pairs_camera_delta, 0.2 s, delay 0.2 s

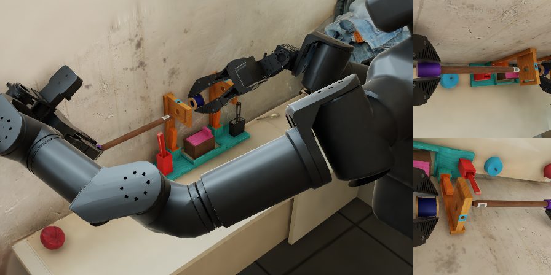R -23 -89 1290, -78 40 48, -46 -89 0, 32. L -246 25 1136, 36 32 88, 64 60 -48, 23. Camera 904, 0 -79 -61

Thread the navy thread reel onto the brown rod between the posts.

R: position x=-9 y=+5 z=+5 rotation rx=+0.0 ry=+0.0 rz=-0.2 grip=-20 | L: position x=+1 y=-4 z=+6 rotation rx=-0.4 ry=-0.3 rz=+0.1 grip=-21
